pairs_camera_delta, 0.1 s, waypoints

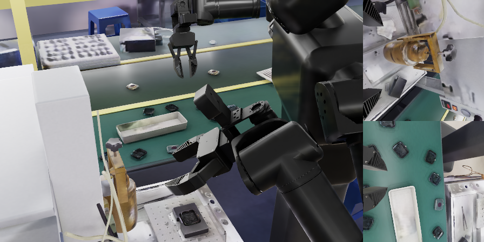R 17 -162 1461, 12 99 1, -97 12 -23, 27. L -30 111 855, -81 43 40, 14 -52 84, 94. Camera 765, 0 -86 -51

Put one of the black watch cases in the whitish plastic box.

R: position x=-11 y=+20 z=+16 rotation rx=+6.7 ry=-24.0 rz=-11.2 grip=-1
